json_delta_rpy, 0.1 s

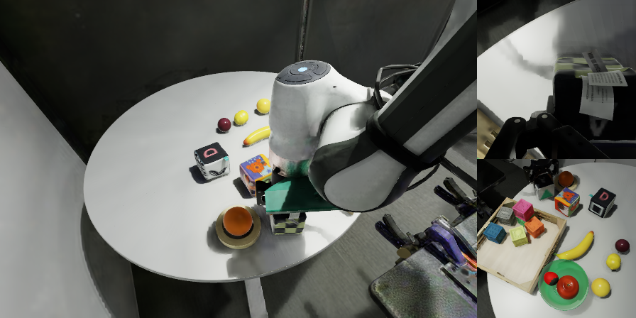R 401 329 57, 0 -1 -100, 44 90 -1, 76. Camera 164 528 547, 65 -25 -72, -44 -89 -9

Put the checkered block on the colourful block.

{"arm": {"position": {"x": -1.5, "y": -1.0, "z": 8.3}, "grip": 0.40}}
